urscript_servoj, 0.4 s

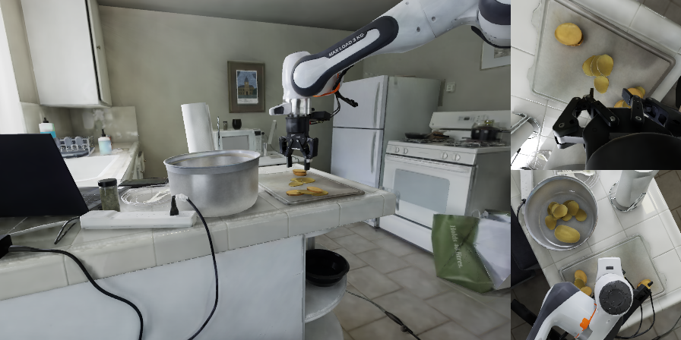R joints -13 30 16 -86 -11 114 -81, 697 -18 70, 0 -4 -100, -100 8 0, 69. Camera 219 692 243, 67 -71 -21, -73 -68 -3
servoj([-0.2290, 0.5172, 0.2715, -1.4974, -0.1933, 1.9975, -1.4153])
rq_move(55)

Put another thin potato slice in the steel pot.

servoj([-0.2487, 0.5490, 0.2794, -1.4879, -0.1717, 2.0194, -1.4678])
